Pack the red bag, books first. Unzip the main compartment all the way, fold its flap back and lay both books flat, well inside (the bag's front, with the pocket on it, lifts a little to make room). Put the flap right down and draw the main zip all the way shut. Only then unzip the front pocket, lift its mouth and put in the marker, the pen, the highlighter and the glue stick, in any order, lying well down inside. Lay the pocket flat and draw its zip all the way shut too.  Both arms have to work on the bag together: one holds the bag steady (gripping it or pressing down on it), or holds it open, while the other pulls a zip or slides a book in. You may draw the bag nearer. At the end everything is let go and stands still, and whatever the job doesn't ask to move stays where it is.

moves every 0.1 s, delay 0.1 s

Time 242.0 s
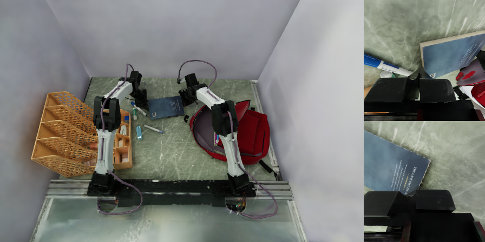C559 R508737426460583538582513556000 L454738417531593518594467511000

R471492487499491508500 L538485495500500480500
R471492487499491507500 L538485494500500480500
R473492486499490507500 L539485492499500477500
R475493486499489506500 L540483492499499476500
R477493485499488505500 L541483491499499474500
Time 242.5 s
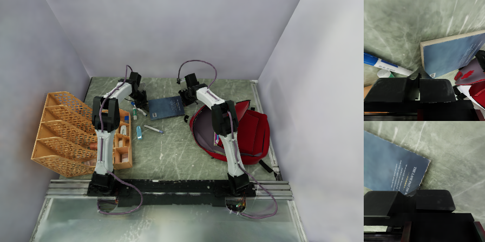C559 R508737426460583538580512559000 L455738414535592518591462515000

R478494484498488505500 L542482490499498473500
R480494483498488504500 L542480492500498472500
R481495483497488504500 L542480493501498472500
R482496482497488504500 L542479495501498473500
R482496481496489504500 L540478496502499473500
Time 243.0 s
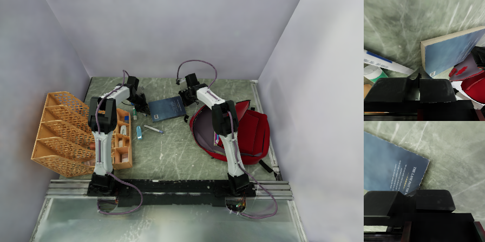C559 R510737427460584538576507564000 L458739409545588518585452523000

R481496480496490504500 L538478499503500476500
R481496480495490504500 L533480502504499477500
R481497479495490504500 L528481505504498479500
R481497479495491504500 L525482506505498480500
R480497479494492505500 L525482507505499482500
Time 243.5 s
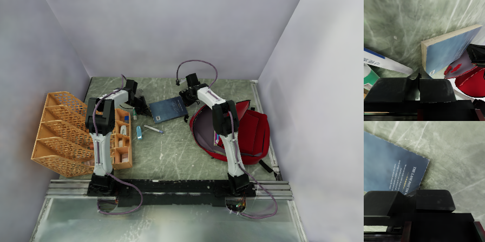C559 R511737427460584537573504568000 L459739407551584520579445528000

R480497479494493505500 L525482507505501484500
R480497479494493506500 L524482508504502486500
R479497479493494506500 L524482508504502487500
R479497480493494506500 L524481508505502487500
R479497480493494506500 L524482508505502487500
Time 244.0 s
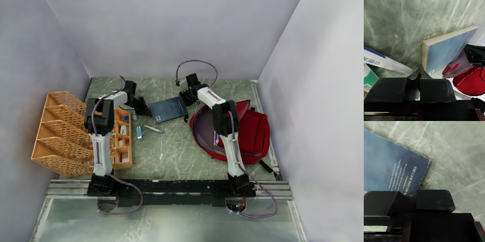C559 R511737426460584537572503569000 L459739407552583521577444529000

R480497480493494506500 L523482508505503487500
R479497481493494506500 L523482508505503487500
R484511475490496502500 L529478508507507483500
R488524470486498498500 L534474509509511479500
R490531468484499496500 L537472510510513477500
R489530468484498496500 L536470510510512478500
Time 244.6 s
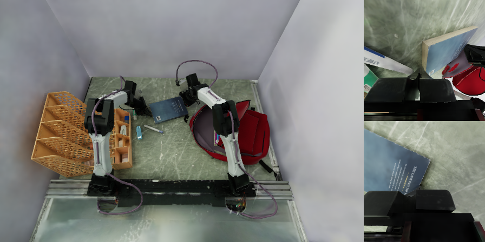C559 R512737426463585537573502568000 L461738406555581520576441527000

R487530468485498498500 L533469511509510479500
R484529469485497499500 L530465512509508481500
R483529470486497500500 L529459512509508483500
R483529470486497500500 L531452512508508483500
R482529470486497501500 L533445513508508483500
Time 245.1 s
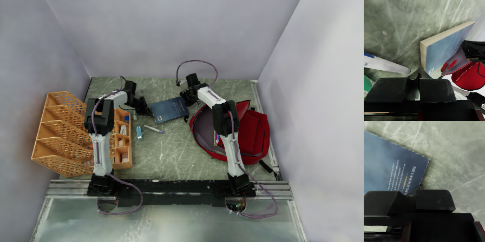C559 R513737426465586537574501568000 L462736406558580518575439526000

R482529470486497501500 L533442512509508483500
R482529470485496501500 L534441511509507483500
R481529469485496501500 L534441510509507482500
R481530469485496501500 L535440509509507482500
R481529470486496502500 L536440509509506481500
